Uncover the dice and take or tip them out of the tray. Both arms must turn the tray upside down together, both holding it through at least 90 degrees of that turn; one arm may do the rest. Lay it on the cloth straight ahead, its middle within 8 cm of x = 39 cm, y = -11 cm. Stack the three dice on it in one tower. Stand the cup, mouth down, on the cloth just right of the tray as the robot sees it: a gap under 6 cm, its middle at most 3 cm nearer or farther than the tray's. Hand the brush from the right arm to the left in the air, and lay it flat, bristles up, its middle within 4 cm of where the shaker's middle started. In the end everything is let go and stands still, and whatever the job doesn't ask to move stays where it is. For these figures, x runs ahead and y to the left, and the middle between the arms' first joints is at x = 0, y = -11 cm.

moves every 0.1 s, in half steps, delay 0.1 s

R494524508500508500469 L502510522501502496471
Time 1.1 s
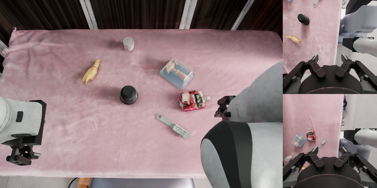C568 R554639279498600500504501400085e559554161 L429639274501600499508499400085e435554157

R490548515500516500469 L502520543499506490471
R484576523500524500473 L505532567498510484474
R477598527498528501483 L508544585496512478483
R475608530498532501493 L509550597495514476492
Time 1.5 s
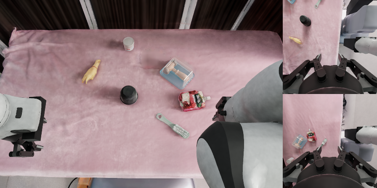C568 R553643281499600501497501400057e558553163 L429640278504600501505501400060e434552161

R480588524498526501500 L509544583495512481500
R482588526498526501500 L509544585495512481500
R483588528498528501500 L511542588494512479500
R482596530500532500500 L511544597496514478500
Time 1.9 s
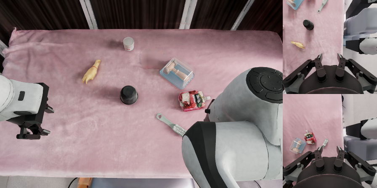C568 R550654284499600501487500401054e557550172 L430646288512599499501499400056e432548173

R484582525498526501500 L507538583497512482500
R484588525498528501500 L506542586497512482500
R483590528498530501500 L507544590496512480500
R482598530500532500500 L507546598496512478500
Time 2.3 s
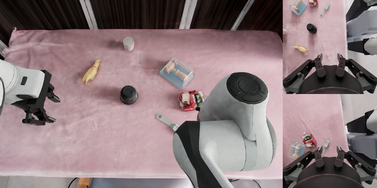C568 R547667288500600501473500404054e555547184 L431651300522598497495498400056e430546190

R484586523498526501500 L505542584497512482500
R482590524499526502500 L506544586497512482500
R483592528499528502500 L508546587496514480500
R480598533500532500500 L508546595496514478500
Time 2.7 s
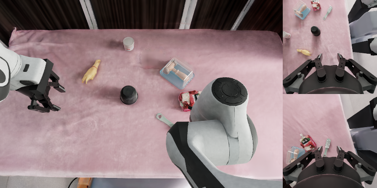C568 R545678291500600500461500408054e554546197 L431655311530595496490499400056e430548204

R483582528498526501500 L507540577495512483500
R485570527498520501500 L505540577495512481500
R491556526500516500500 L506538573495512481500
R494546524499514498500 L504534572495512481500
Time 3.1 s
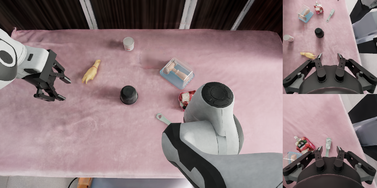C568 R542688293499600500451499413054e554547208 L432660320536593495486500401056e430550217

R496540522499512498500 L502532566495512483500
R497536518499510498500 L500530558496510485500
R498528515501506498500 L499522542497508488500
R499520513 L501518533497506488500
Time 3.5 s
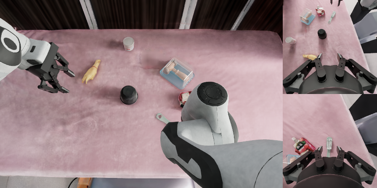C568 R541693296499600499445499416054e554549215 L433664330542590492482500402056e429555228

R501514510 L502516529497506488500
R500510508 L503514526497506488500
R500510508 L503514526497506490500
R502510506 L503514524497506490500
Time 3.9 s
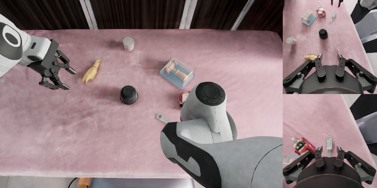C568 R541694296500600500445500417054e554549217 L432666333544589491480500402056e429558233

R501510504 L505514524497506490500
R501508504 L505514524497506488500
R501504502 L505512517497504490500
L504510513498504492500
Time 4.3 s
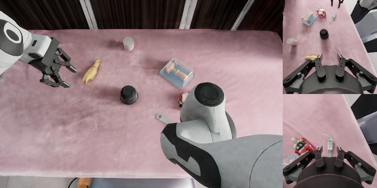C568 R541695297500600500444500417054e554549218 L432667335545588490479500402056e429560236

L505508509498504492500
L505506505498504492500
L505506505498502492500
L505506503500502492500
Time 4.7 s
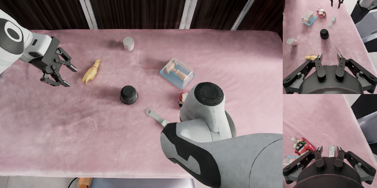C568 R541696297500600500444500417054e554550219 L433667336546588489478499402056e428561237

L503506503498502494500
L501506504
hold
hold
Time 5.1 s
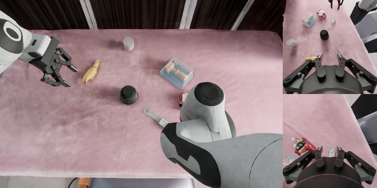C568 R541696297500600500444500417054e554550219 L433668337549587488477499403056e428562239

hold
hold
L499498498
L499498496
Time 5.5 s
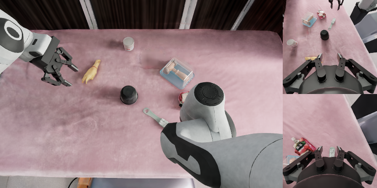C568 R541696297500600500444500417054e554550219 L433668337549586488477499403056e428562239

L499498496
L499498496
L499498496
R485510506 L499498496
R470520511 L499498496
R448538521 L499498496
R430554530499502502500 L499498496
R428560533 L499498496
R436564531 L501498496
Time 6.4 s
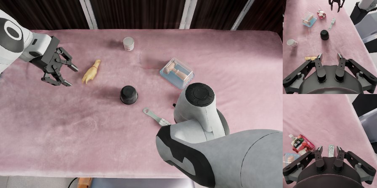C568 R536697298501600501444502417054e554550221 L433668337549586488477499403056e428562239

R446562530 L501498496
R465560524 L501498496
R478556519
R490554515
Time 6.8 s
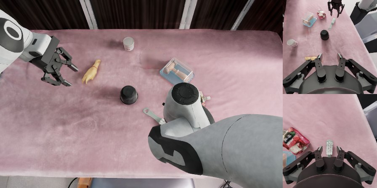C568 R528704301500600500444500417054e552554231 L433668337549586488477499403056e428562239

R495552512
R498548507
R500546500
R498536501
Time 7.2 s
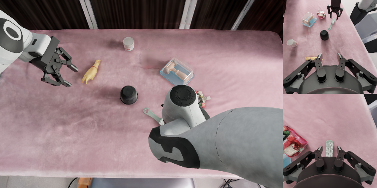C568 R527710301500600500444500417054e552557236 L433668337549586488477499403056e428562239

R499528502
R499520504
R498516507
R498514507
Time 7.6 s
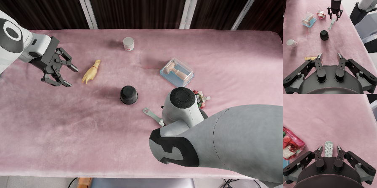C568 R527712301499600500444499417054e552558238 L433668337549586488477499403056e428562239

R498514507
R497512505500500500460
R499510504500500500460
R501506502500500500460
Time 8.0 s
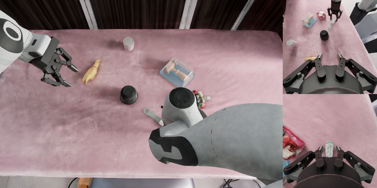C568 R527713301500600500444500417045e551559239 L433668337549586488477499403056e428562239

R501502502500500500460
R503502503500500500469
R504502501500500500470
R504502499500500500470
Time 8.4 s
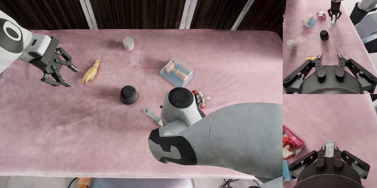C568 R527713302500600500444500417031e551559239 L433668337549586488477499403056e428562239

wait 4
R502476499
R502452499
R502422499 L504502501501500502491
R501394498 L512502499501500502491
R500374494 L518504497500500500493
R501390489 L515504496
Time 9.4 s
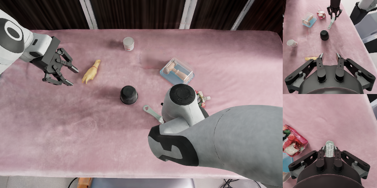C568 R527708303500600501443501418031e551557235 L434668337549587488477500403047e428562239

R491392490 L525504493
R478396490496494501490 L535506490
R469394492496492501490 L546506487
R448412506497484503490 L556506484
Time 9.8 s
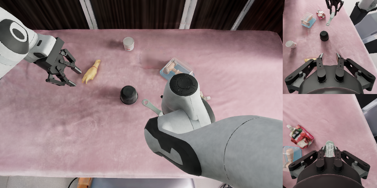C568 R526695305500600502443502418031e552552226 L437669336548587487476499403047e429562238

R430430518497478505490 L563504482
R415452524498474507490 L565502481
R430470516496480507490 L550500486
R424480519494480508490 L550500486
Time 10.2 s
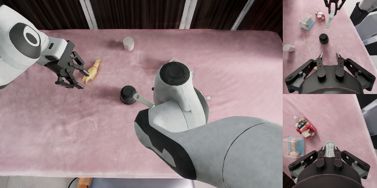C568 R518686310499600504451503413031e551551222 L445670334547587487475498403047e431561237

R418488525493478506490 L550502486501496498500
R407490532494476508490 L558504484501496496500
R422490524493480506490 L550502486501496496500
R422490526493478506490 L546500487501496496500
